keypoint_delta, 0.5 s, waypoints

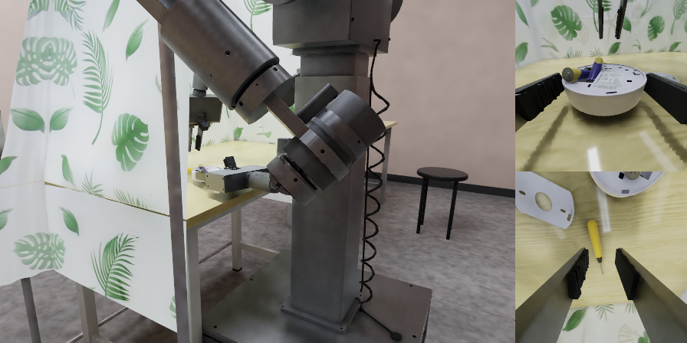R -207 184 1085, -17 98 12, -66 -3 -75, 31. L -130 245 976, -67 9 74, 74 3 67, 92. Camera 278, 0 24 97, 100 0 0

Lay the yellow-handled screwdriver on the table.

R507498460500504483503500492 L500500500490499491510500509
